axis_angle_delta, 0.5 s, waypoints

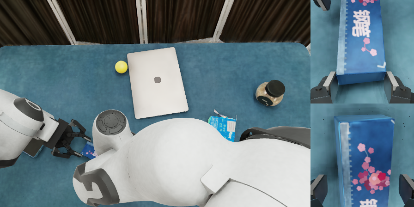R 273 144 41, -11 20 -97, -92 35 18, 74. L 307 247 25, -18 -59 -79, -93 37 -6, 49. Camera 160 -38 866, 37 4 -93, 9 -100 -1

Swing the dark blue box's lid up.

right position: 1.2 -0.4 -1.2; rotation: 0.44 -0.73 0.51 0.1; gripper: 7.4
left position: 0.0 0.0 0.0; gripper: 0.9
